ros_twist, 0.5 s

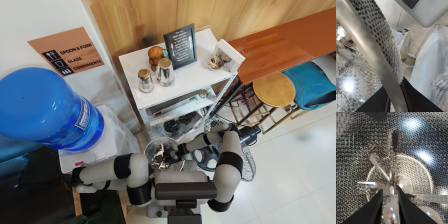R 155 64 -509, -15 45 -88, 96 29 -1, 19. L 104 169 -524, 36 -21 -91, -53 76 -38, 12. Camera 36 56 680, 36 -2 -93, -3 -100 1

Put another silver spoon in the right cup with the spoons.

right_twist: {linear: {x: 0.000, y: 0.009, z: -0.032}, angular: {x: 0.00, y: 0.00, z: 0.00}}
right_gripper: {position: 0.021}
left_twist: {linear: {x: 0.000, y: 0.000, z: 0.000}, angular: {x: 0.00, y: 0.00, z: 0.00}}
left_gripper: {position: 0.000}
